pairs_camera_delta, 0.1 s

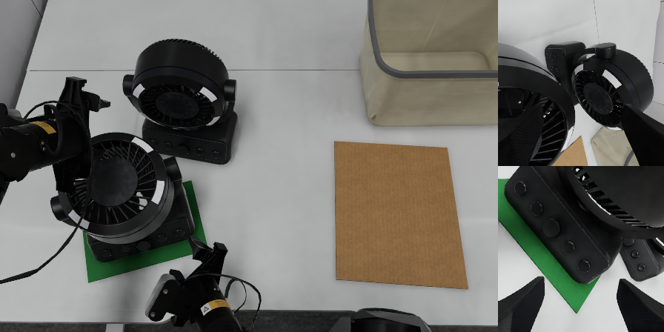R -115 168 786, -42 -46 78, 49 -84 -23, 70. L -239 -59 684, 21 -23 95, 21 -94 -27, 75. Camera 854, -2 -45 -89

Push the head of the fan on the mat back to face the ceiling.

R: position x=-4 y=+1 z=+8 rotation rx=+0.1 ry=-0.3 rz=+1.2 grip=-1 | L: position x=-3 y=-5 z=+10 rotation rx=+0.8 ry=+0.1 rz=-0.8 grip=-1
